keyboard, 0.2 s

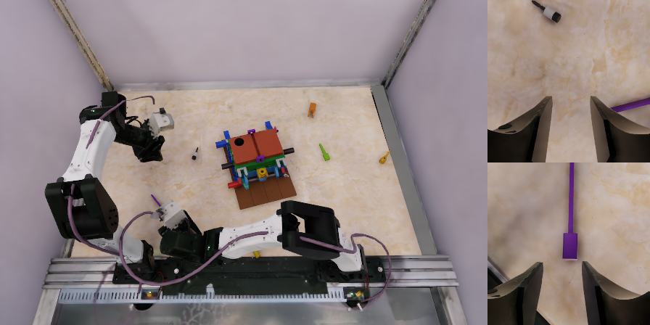R -231 882 267, -59 53 61, 73 3 68, 40. L -293 787 491, 54 80 25, 43 0 -90, 39. Camera 945, -3 87 49, 100 3 0

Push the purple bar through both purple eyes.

R> x1
